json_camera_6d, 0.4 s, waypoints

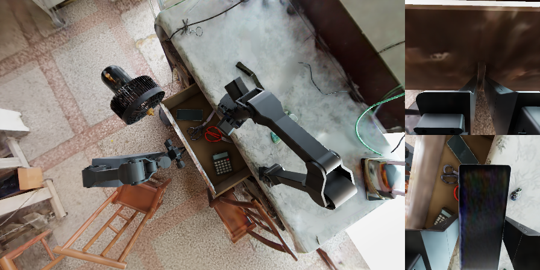R 127 -84 601, -13 -2 99, 65 -76 7, 45. L -114 86 842, 72 -38 58, 52 85 -8, 7. Camera 937, 1 -8 -100
{"right": {"position": [0.127, -0.084, 0.601], "rotation": [-0.750, -0.653, -0.105, 0.650, -0.757, 0.070], "gripper": 0.045}, "left": {"position": [-0.114, 0.086, 0.842], "rotation": [0.468, -0.361, -0.807, 0.517, 0.852, -0.081], "gripper": 0.007}}

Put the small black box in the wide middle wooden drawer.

{"right": {"position": [0.047, 0.018, 0.601], "rotation": [-0.971, -0.183, -0.152, 0.172, -0.982, 0.081], "gripper": 0.000}, "left": {"position": [-0.116, 0.086, 0.844], "rotation": [0.477, -0.362, -0.801, 0.517, 0.853, -0.078], "gripper": 0.000}}
